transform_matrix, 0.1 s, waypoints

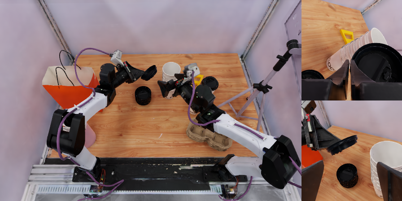R 337 -42 299, 83 56 7, 56 -81 -16, 86. L 432 82 233, 74 -66 -13, -40 -59 70, 2. Camera -166 22 945, 52 2 -85, 0 -100 -2
right matrix: 0.028 0.560 0.828 0.337 -0.172 -0.813 0.556 -0.042 0.985 -0.158 0.073 0.299; gripper: 0.086
left matrix: 0.541 -0.401 0.739 0.432 0.467 -0.588 -0.661 0.082 0.699 0.703 -0.130 0.233; gripper: 0.002

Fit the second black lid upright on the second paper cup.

right matrix: -0.148 0.676 0.722 0.335 -0.370 -0.715 0.593 0.001 0.917 -0.180 0.356 0.342
left matrix: 0.737 -0.282 0.614 0.420 0.519 -0.347 -0.781 0.075 0.433 0.895 -0.110 0.264; gripper: 0.001
